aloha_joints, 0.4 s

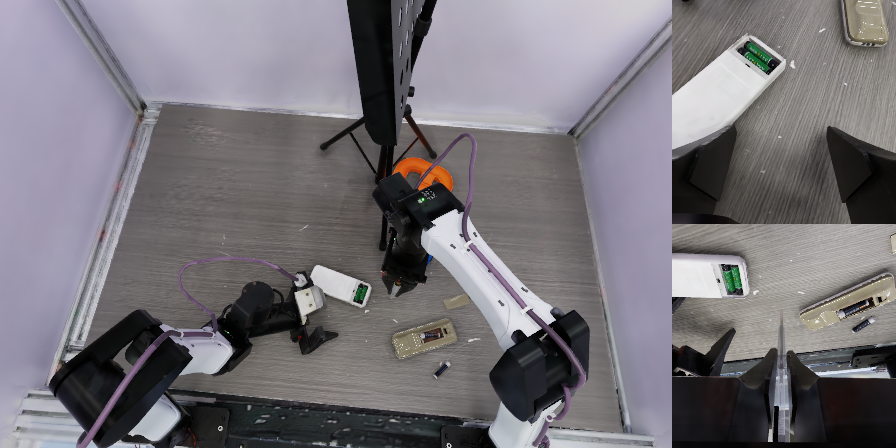R joints 32 113 100 -80 -2 46, 270 -97 123, -7 1 -100, -24 -97 1, 10. L joints -36 98 19 53 32 8, 229 30 23, 30 -88 -37, -93 -36 11, 85. Camera 61 6 892, 40 2 -92, 7 -100 1
[-0.628, 1.710, 0.333, 0.927, 0.558, 0.148, 0.98, 0.553, 1.972, 1.750, -1.402, -0.043, 0.800, 0.11]

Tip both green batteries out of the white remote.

[-0.615, 1.699, 0.347, 1.021, 0.585, 0.166, 1.00, 0.553, 1.972, 1.750, -1.402, -0.043, 0.800, 0.00]
